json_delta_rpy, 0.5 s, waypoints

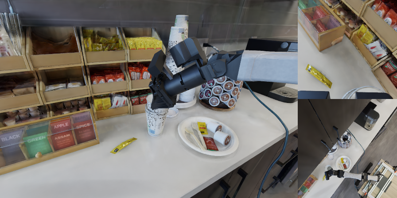R 554 337 150, 63 53 -57, 75 -61 25, 6. Camera 180 544 405, 79 -39 -47, -43 -90 2

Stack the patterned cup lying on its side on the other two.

{"arm": {"position": {"x": 4.0, "y": -1.0, "z": -5.8}, "rotation": {"roll": -0.6, "pitch": -0.5, "yaw": -1.0}, "grip": 0.06}}
